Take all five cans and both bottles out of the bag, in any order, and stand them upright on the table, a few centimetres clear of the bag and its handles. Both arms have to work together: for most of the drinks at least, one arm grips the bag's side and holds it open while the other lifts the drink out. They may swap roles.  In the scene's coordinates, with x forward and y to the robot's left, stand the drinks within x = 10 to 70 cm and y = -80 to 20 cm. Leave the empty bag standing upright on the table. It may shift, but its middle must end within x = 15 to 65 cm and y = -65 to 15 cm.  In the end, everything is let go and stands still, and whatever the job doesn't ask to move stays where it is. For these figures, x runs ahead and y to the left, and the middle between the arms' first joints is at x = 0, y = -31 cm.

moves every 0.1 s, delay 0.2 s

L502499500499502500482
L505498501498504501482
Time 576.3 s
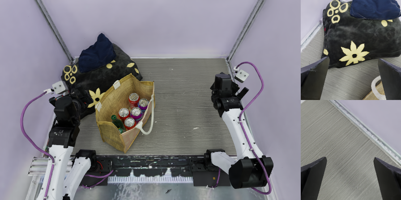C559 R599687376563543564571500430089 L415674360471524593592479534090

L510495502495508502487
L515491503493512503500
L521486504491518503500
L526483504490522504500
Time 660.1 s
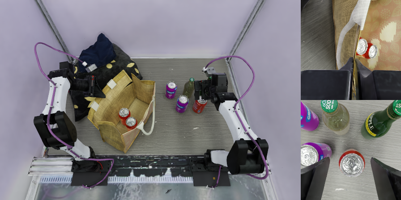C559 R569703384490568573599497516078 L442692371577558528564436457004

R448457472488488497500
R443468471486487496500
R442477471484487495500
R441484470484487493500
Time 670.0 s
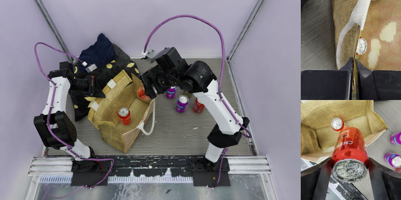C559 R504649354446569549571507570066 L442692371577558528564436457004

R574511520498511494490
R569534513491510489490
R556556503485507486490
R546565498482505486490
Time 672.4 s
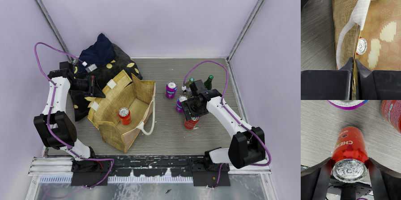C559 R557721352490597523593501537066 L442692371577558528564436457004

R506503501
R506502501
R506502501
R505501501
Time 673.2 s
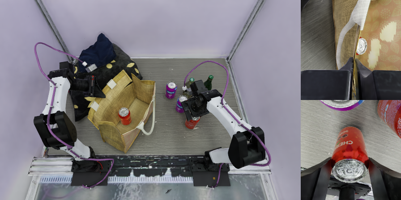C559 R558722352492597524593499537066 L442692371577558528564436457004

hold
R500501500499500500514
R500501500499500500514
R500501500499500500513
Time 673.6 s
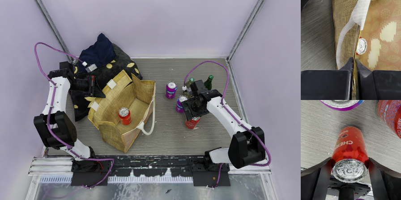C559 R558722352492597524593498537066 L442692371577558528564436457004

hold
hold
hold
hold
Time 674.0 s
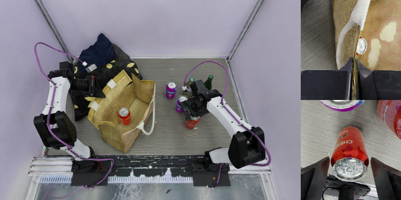C559 R558722353492597524593498537078 L442692371577558528564436457004

R500494499
R500488499
R499475499
R499464500
R495451497500498501500
R492444492499496501500
R482436486499493503500
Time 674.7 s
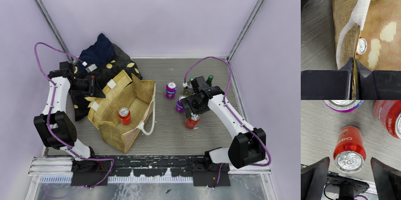C559 R558714355491596526593498537078 L442692371577558528564436457004

R474430482499490504500
R460430478500485505500
R453432476500484506500
R442442476500483507500
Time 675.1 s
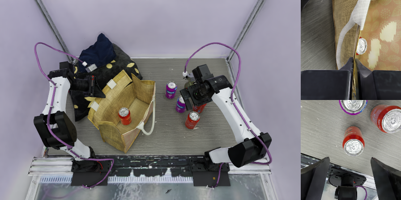C559 R553692356486593533590498543078 L442692371577558528564436457004

R435450478500483507500
R426466483501484507500
R420477488502484507500
R417491494503486506500
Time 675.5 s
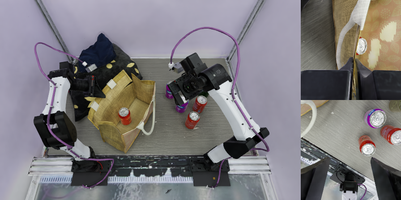C559 R533671354472589536579500562078 L442692371577558528564436457004

R415499500504487506500
R414511505505488506500
R413517509507488508500
R416528511508489508500
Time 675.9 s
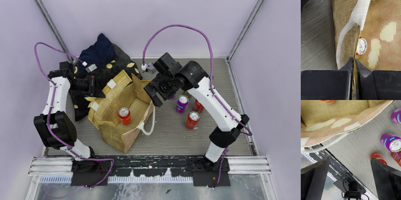C559 R508670351462587531565502576078 L442692371577558528564436457004

R417533512508489510500
R425541512508489509500
R432547511507489507500
R442547509506490507500
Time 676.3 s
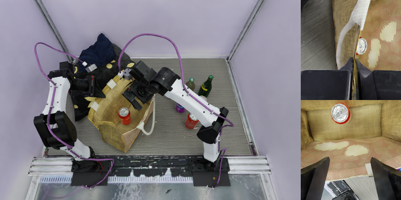C559 R485680354455584529555501584078 L442692371577558528564436457004

R449542507505491507500
R460535504505493507500
R465529502504494507500
R473522498503495506500
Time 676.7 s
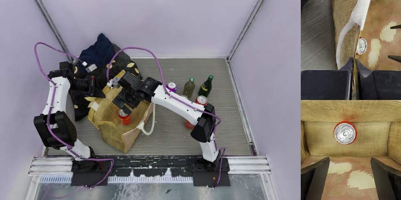C559 R472697357452583528548498588078 L442692371577558528564436457004

R476516497502495506500
R482510496502496505500
R485506495501496504500
R488504493500497503500
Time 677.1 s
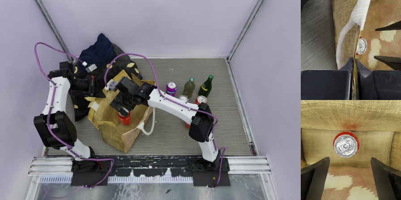C559 R467704358449581529546497589078 L442692371577558528564436457004

R490503492500497502500
R491503492499497502500
R491504492499497501500
R492504492
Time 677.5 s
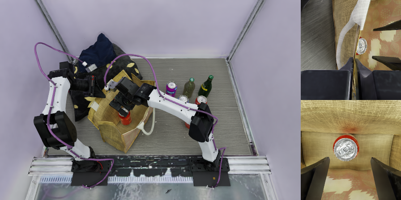C559 R466704359447580530546497589078 L442692371577558528564436457004

R495504494
R498502498
hold
hold
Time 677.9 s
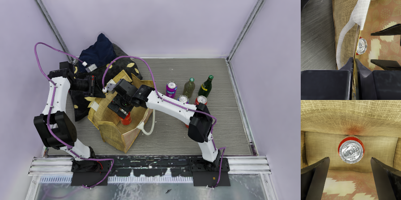C559 R464705357446579528543498590078 L442692371577558528564436457004

R501500502
hold
R501500501
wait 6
R500504502
R498509503
R496518504500500501500
R494526505501499501500
R494531504
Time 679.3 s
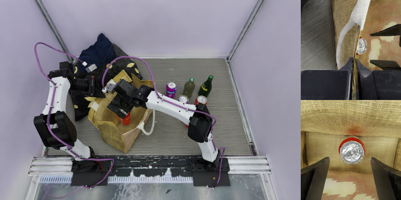C559 R463706357446579527543499590078 L442692371577558528564436457004

R493530505
R493524505
R493519504502499503500
R494512504502499503500
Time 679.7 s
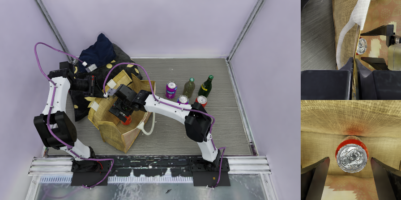C559 R463716357447581527543498590078 L442692371577558528564436457004

R496508503501499503500
R496504503
R497501502
R498500502
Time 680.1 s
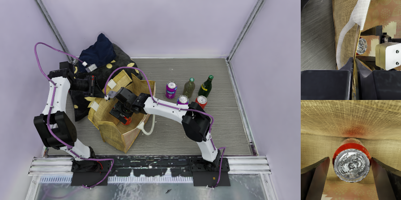C559 R462721357446580527543498590078 L442692371577558528564436457004

R499500502
hold
hold
hold
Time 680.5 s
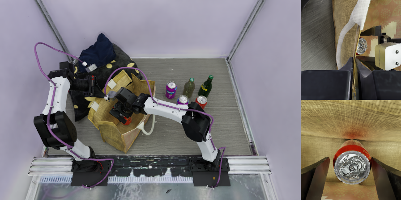C559 R462721357445579527542498591078 L442692371577558528564436457004

R501501501
hold
hold
hold
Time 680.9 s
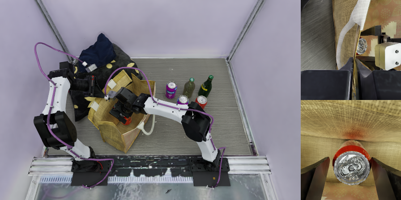C559 R462721357445579527542499591078 L442692371577558528564436457004

hold
R500500500500500500460
R500500500500500500460
R500500500500500500460
R500500499500501500460
R500500499500501500460
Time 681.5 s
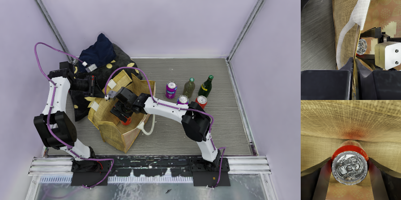C559 R462721358444579527542498591066 L442692371577558528564436457004

R500500499500501500460
R500495499
R500489500
R500478500
R501468500
R503452501501501501490
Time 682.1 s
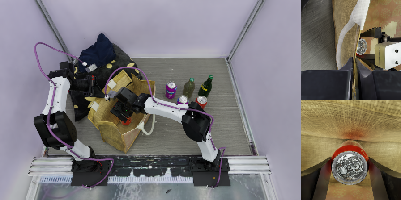C559 R462721358445579527542499591066 L442692371577558528564436457004

R503437504503502504490
R505419508505503508490
R510407510507505511490
R521394512508507513490
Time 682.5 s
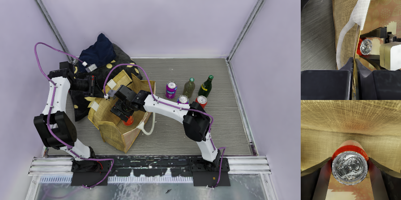C559 R464717356449582524542499591066 L442692371577558528564436457004

R529381512510509515490
R537370512511510518490
R541366511513511520490
R549372509513512520490
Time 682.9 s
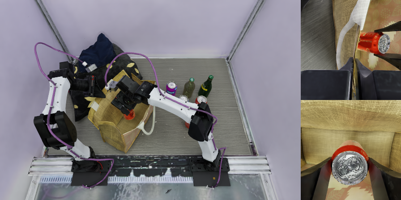C559 R469700360448581528545499589066 L442692371577558528564436457004

R554381508512513519490
R560390507511513517490
R565395506511514517490
R573403505511515516490
